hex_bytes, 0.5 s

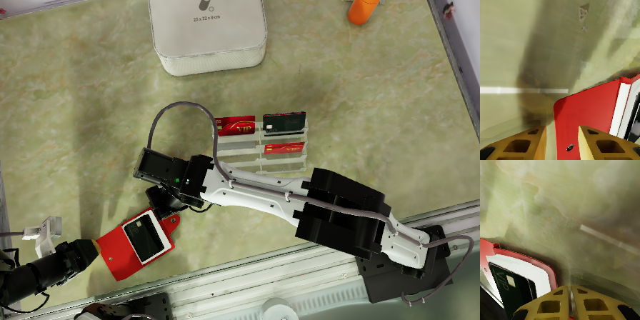R -176 792 25, -49 82 -29, 73 57 39, 0. L -322 789 -68, 47 83 29, 71 -56 44, 22. Camera 808, 0 99 17, 100 0 0

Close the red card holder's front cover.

7F685B82B7B27F882EFFF8047FE7FD800800800C3C
